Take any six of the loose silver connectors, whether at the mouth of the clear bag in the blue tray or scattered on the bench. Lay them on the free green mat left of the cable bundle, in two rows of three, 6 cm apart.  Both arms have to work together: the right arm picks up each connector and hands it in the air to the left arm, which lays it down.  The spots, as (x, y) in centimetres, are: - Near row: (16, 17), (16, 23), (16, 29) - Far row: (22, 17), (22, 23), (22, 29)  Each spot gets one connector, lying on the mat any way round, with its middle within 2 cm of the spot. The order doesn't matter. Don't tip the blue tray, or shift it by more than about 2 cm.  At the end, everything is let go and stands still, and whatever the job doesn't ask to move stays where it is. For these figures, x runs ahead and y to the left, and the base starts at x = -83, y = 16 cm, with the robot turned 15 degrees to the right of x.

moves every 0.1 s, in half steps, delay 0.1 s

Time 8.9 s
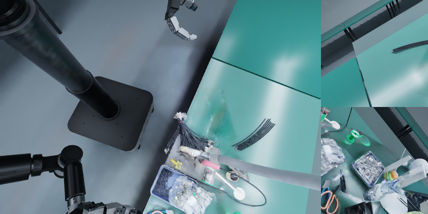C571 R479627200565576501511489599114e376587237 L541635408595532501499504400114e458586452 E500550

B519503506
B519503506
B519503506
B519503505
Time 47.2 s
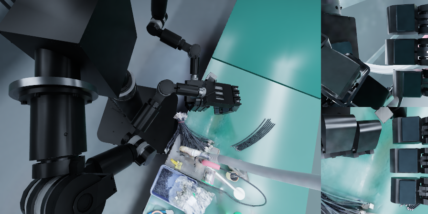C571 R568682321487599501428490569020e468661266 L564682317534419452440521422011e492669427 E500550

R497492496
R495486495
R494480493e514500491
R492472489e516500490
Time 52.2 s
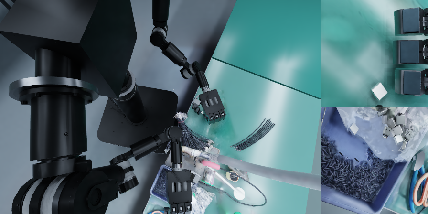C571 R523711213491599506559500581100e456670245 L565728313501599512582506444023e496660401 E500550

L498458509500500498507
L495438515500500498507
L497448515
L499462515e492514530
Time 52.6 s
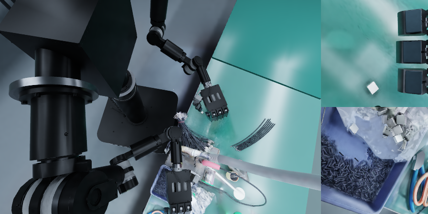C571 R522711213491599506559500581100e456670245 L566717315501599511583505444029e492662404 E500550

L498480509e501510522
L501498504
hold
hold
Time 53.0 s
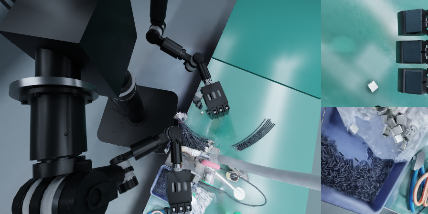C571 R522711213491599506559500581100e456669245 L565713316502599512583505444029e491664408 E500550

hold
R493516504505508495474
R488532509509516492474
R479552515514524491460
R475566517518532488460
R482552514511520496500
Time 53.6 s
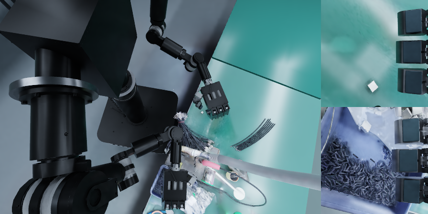C571 R520720215500599515570489571030e457669248 L565713316502599512583505444029e492664408 E500550

R495530505504506499492
R498520500502500500493
R498516500
R500512500
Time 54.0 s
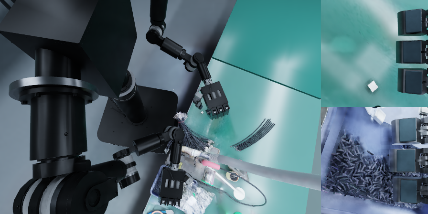C571 R518726216502598519573486566025e459668251 L565713316502599512583505444029e492664408 E500550

R500508500
R500504502
hold
hold
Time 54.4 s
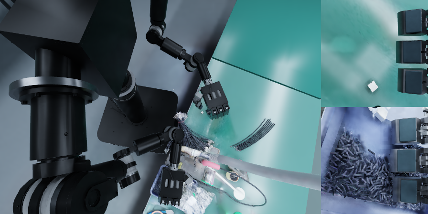C571 R518728216502598518573486566025e459668251 L565713316502599512583505444029e492664408 E500550

hold
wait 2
R500504500
R500506498498502500500
R500508498498502500494
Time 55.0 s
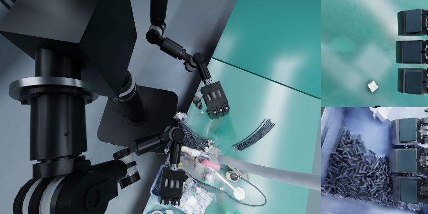C571 R518728216502598518574486566025e459668251 L565713316502599512583505444029e492664408 E500550

R500510500500500500494
R500508500
R500506500
R500504502
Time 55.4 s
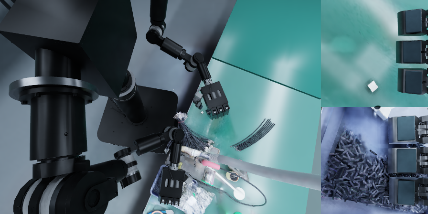C571 R518730216502598518574487566018e460667251 L565713316502599512583505444029e492664408 E500550

hold
hold
hold
R500504500500500500494
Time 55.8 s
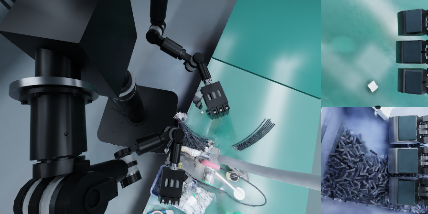C571 R518730216502598518574487566017e460667252 L565713316502599512583505444029e492664408 E500550

R500506500500500500494
R500504500
hold
hold
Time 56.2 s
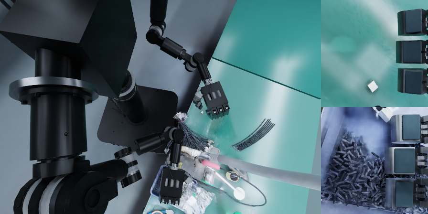C571 R518730216503598518574486566010e461667252 L565713316502599512583505444029e492664408 E500550

hold
R500498500
R500494500
R500484500
R500474500
R502470502
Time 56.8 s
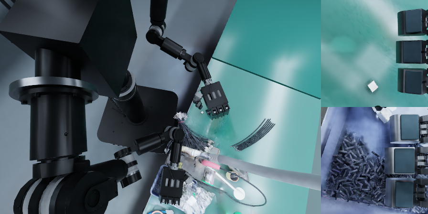C571 R518728217502598518574486566010e460667252 L565713316502599512583505444029e492664408 E500550

R505470503
R507474505
R500500500
R500500500
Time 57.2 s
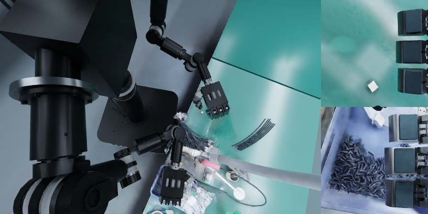C571 R519723217503598518574486566010e460668251 L565713316502599512583505444029e492664408 E500550

R500494502
hold
hold
hold
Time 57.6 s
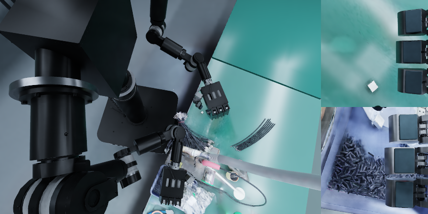C571 R519723218502598518574486566010e460667251 L565713316502599512583505444029e492664408 E500550

hold
hold
R491498496491500508508
R482496493482500514508
R480502494477500517508
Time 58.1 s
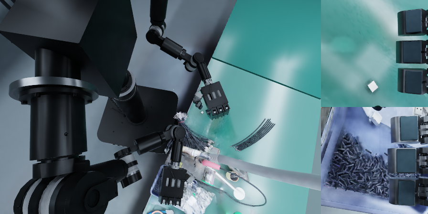C571 R517723217498599514574492566016e461667252 L565713316502599512583505444029e492664408 E500550

R478508494475500517508
R487516499488500509500
R498522500
R500518500
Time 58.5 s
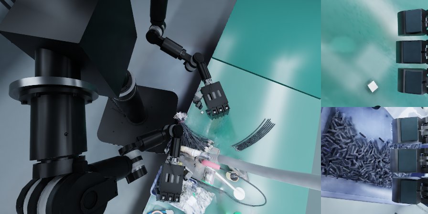C571 R514725216489599501574508566022e465665256 L565713316502599512583505444029e492664408 E500550

R500510500
R500504500
R500502500
hold
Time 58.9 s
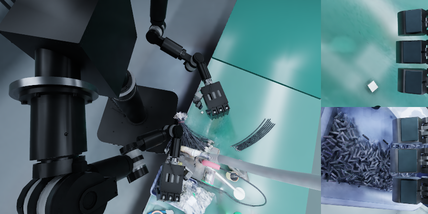C571 R514727216489599501574507566023e466665256 L565713316502599512583505444029e492664408 E500550

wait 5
R500502502498498502500
R500504502
R498504502
hold
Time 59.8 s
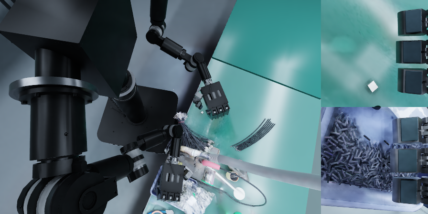C571 R514727216489599500574508567022e467665257 L565713316502599512583505444029e492664408 E500550

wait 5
R500500500
R497500495500496500500
R492500489500492500500
R487500486500488500500
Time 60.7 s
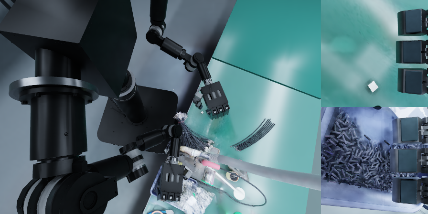C571 R514727216489599500572508569022e464666255 L565713316502599512583505444029e491664408 E500550

R485500485500486498500
R487498488500492498500
R490494492500496500500
R497482496
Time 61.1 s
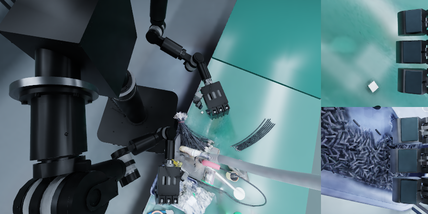C571 R511727213490599500567507574022e457668251 L565713316502599512583505444029e491664408 E500550

R500472498
R520470500509498492500
R539472502519496484500
R541480502519496484505
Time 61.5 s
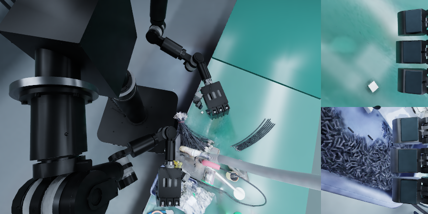C571 R516720214495600507566498576022e454669248 L565713316502599512583505444029e491664408 E500550

R539486502518498486505
R523492501511498492500
R504498499
hold
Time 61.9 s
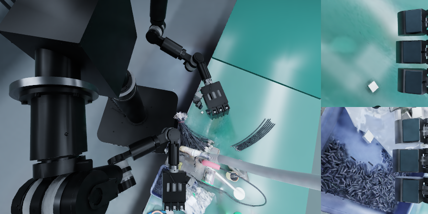C571 R521718214502599515564487576027e454670245 L565713316502599512583505444029e491664408 E500550

hold
hold
R492510502500502500500
R482518504500504500500
R477526505500504502500
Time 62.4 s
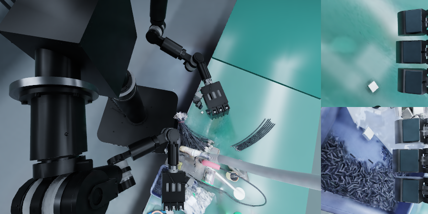C571 R519720214502599515564487575027e453670245 L565713316502599512583505444029e491664408 E500550

R478530504500504502500
R488526502
R496520501
R498514500
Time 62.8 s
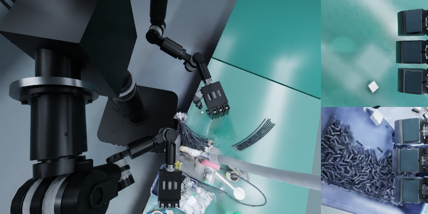C571 R516725215501599515566488574027e452669247 L565713316502599512583505444029e491664408 E500550

R500512502
R500508500
R500506500
hold
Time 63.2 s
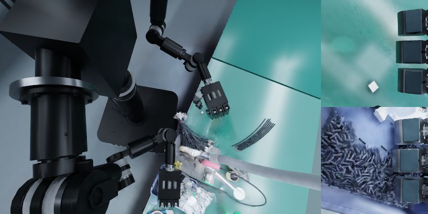C571 R516728215501599515566488574027e452669247 L565713316502599512583505444029e491664408 E500550

hold
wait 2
R502504500
R502506500
R502508502502500500492
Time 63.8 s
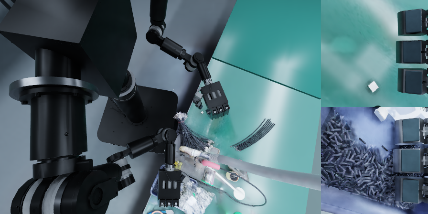C571 R516728215500599515566489574027e453669247 L565713316502599512583505444029e491664408 E500550

R500510502502500500492
R500508500
R500508500
R500504500
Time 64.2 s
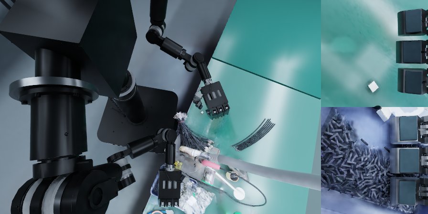C571 R516730215501599516566488574017e453669248 L565713316502599512583505444029e491664408 E500550

hold
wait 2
R500504500500500500494
R500506500500500500494
hold
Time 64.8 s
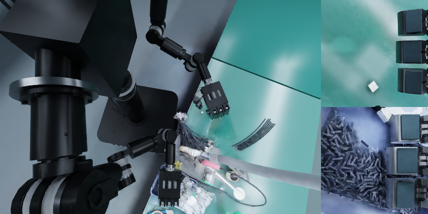C571 R516730215502599516566487574010e453669248 L565713316502599512583505444029e491664408 E500550

hold
hold
hold
R500496500
R500492500
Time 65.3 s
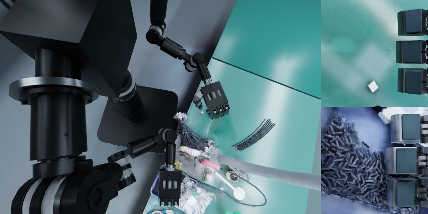C571 R516731215502599516566487574010e453669248 L565713316502599512583505444029e491664408 E500550

R498484500
R500476500
R502470502
R505468503
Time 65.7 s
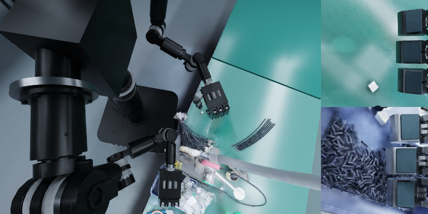C571 R516727215501599516566487574010e453669247 L565713316502599512583505444029e491664408 E500550

R507474505
R507480505
R505490503
hold
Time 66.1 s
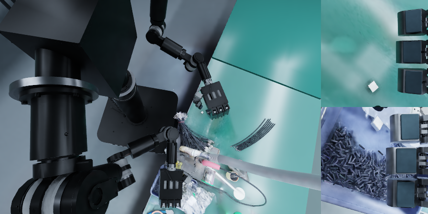C571 R517722216501599516567488574010e453669247 L565713316502599512583505444029e491664408 E500550

hold
hold
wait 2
R498500498500500500505
R495502497500498500505
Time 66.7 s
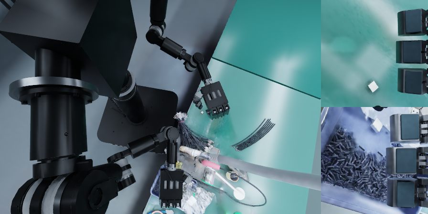C571 R517722216501599516567487574012e453669247 L565713316502599512583505444029e491664408 E500550

R493504495500496502508
R493506495502496502509
R495510495502496500505
R495514495500496500505
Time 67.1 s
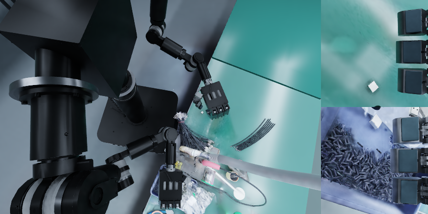C571 R516723215500599517565487575023e451670246 L565713316502599512583505444029e491664408 E500550

R496518499
R498520500
R500516500
R500512500
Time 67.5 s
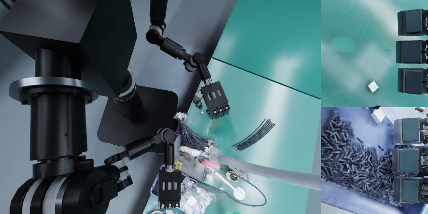C571 R516726215500599517564487576025e450670245 L565713316502599512583505444029e491664408 E500550

R500508500
R500506500
hold
hold
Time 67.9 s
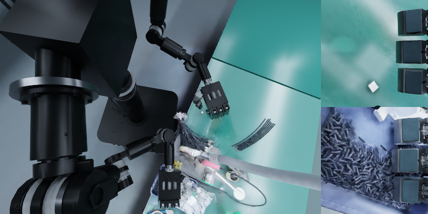C571 R515728215499599517564488576025e450670246 L565713316502599512583505444029e491664408 E500550

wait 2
R500504500502500502500
R502508500
R502510500500500500494
R500512500500502500494
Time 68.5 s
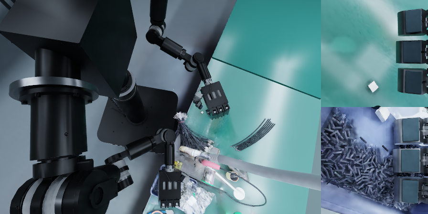C571 R516729215499598517564487576021e451670246 L565713316502599512583505444029e491664408 E500550

R500510500
R500506500
R500504500
hold
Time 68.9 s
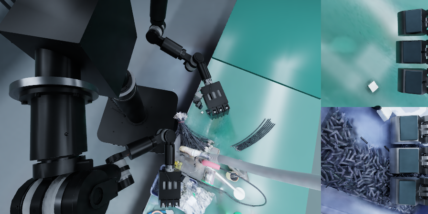C571 R516730215499599517564488576018e451670246 L565713316502599512583505444029e491664408 E500550

R500504502500498500493
R500506502500498500493
R500504500
hold
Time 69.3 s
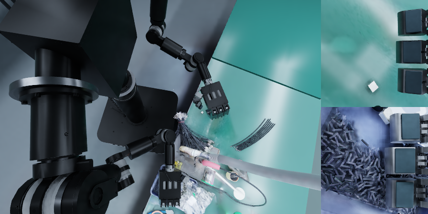C571 R516731215500599517564487576009e452670246 L565713316502599512583505444029e491664408 E500550

hold
hold
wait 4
R500490500500500500515
R500480500500500500515
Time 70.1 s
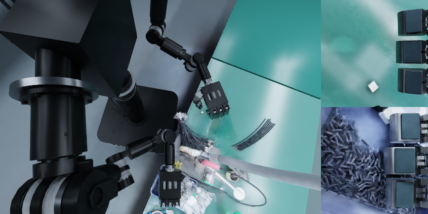C571 R516730215500598517564487576013e451670246 L565713316502599512583505444029e491664408 E500550

R496486499505506495500
R494494499511510492500
R492500502507504494500
R492502502
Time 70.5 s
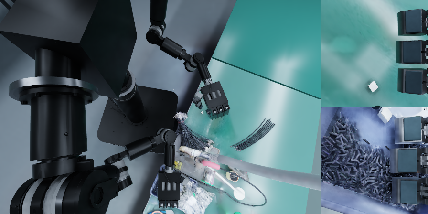C571 R515728216503597522566481573022e450670246 L565713316502599512583505444029e491664408 E500550

R496502501
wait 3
R500502498
R500504498
R500506498
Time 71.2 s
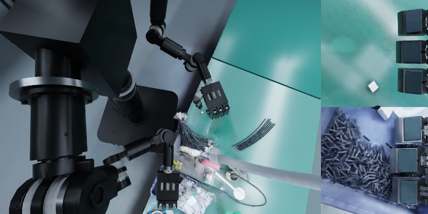C571 R515728216504597522566481573022e449670245 L565713316502599512583505444029e491664408 E500550

R500508498
R500508500
R500508500
R500506500
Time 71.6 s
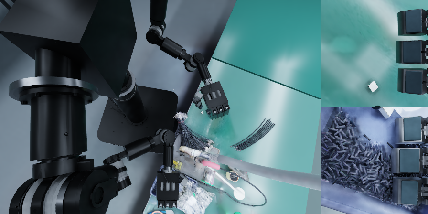C571 R515730215503598522566481573022e449670245 L565713316502599512583505444029e491664408 E500550

hold
R500506500500502500489
R502508500500502500489
R500504500
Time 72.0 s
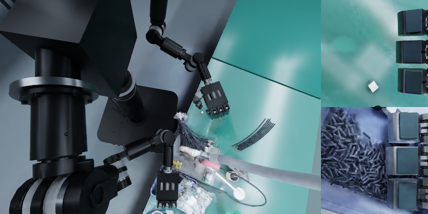C571 R514731215504598522566481572009e449670246 L565713316502599512583505444029e491664408 E500550

hold
hold
hold
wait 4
R500492500500500500514
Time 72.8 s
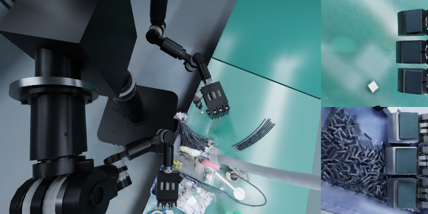C571 R514731215504598522566481572009e449670246 L565713316502599512583505444029e491664408 E500550

R500484500500500500514
R500488498498492500500
R501494496496484501500
R501502494498484502500
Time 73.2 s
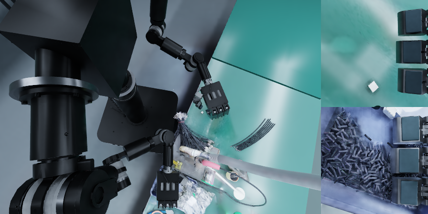C571 R515729215503598521564482575022e448670245 L565713316502599512583505444029e491664408 E500550

R501504496498488502500
R500502498498494500500
hold
hold
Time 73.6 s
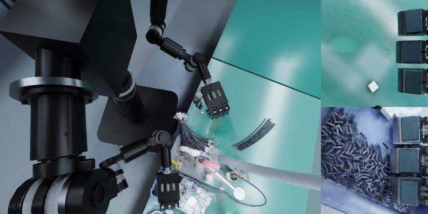C571 R515729215500598520558483580022e445670242 L565713316502599512583505444029e491664408 E500550

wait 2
R502502498
R505502495
R504504497
R502506500
R500508500
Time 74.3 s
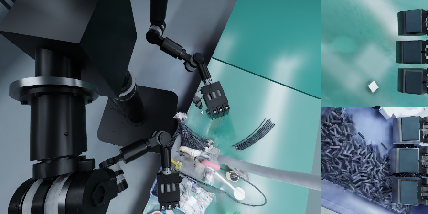C571 R515729214500598520558484580022e445670242 L565713316502599512583505444029e491664408 E500550

R500508500
R502506500
hold
R500504500500500498489
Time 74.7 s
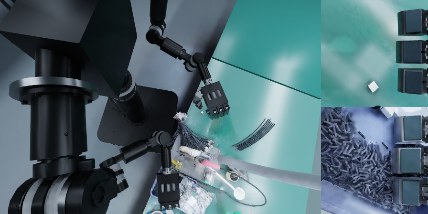C571 R515730214499598520558484580022e445670242 L565713316502599512583505444029e491664408 E500550

R500508502502500498489
R500506500
hold
hold
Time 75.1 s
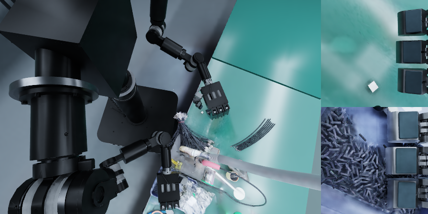C571 R516731214501598520558483580009e445670242 L565713316502599512583505444029e491664408 E500550

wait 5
R500494500498500500512
R500488500498502502512
R500488500500502500507
R502490500
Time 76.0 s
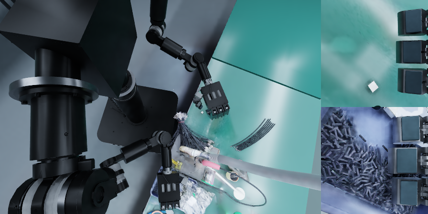C571 R516730214500598520558483580021e446670242 L565713316502599512583505444029e491664408 E500550

R500496500
hold
hold
hold
